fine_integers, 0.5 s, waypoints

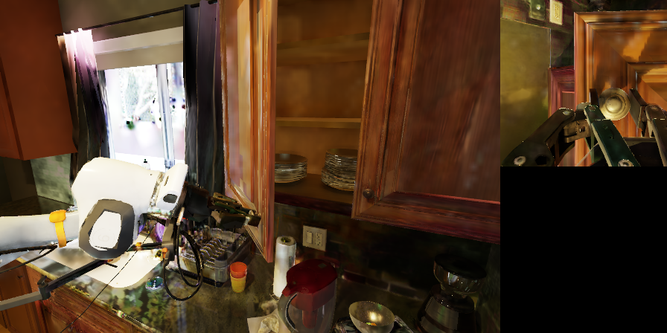R 480 153 597, 94 -4 -35, 4 100 0, 31. Camera 337 -331 835, 27 94 -23, 96 -27 0
48014,15299,59682,353,19270,-280,3121

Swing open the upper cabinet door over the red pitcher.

38836,17398,59543,2239,19061,-1537,9
